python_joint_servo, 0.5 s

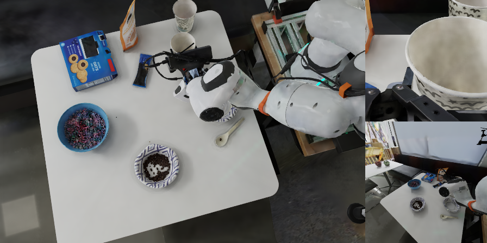R joints -103 -58 113 -144 -21 151 -53, 439 -174 96, 2 -90 -43, -100 0 -4, 82. Camera 590 391 1126, -7 -28 -96, -97 26 0
arm.servo_j([-1.794, -1.018, 1.978, -2.508, -0.371, 2.639, -0.929])
arm.gripper.move(0.082)

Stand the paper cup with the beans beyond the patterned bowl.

arm.servo_j([-1.733, -0.962, 1.912, -2.533, -0.400, 2.583, -0.980])
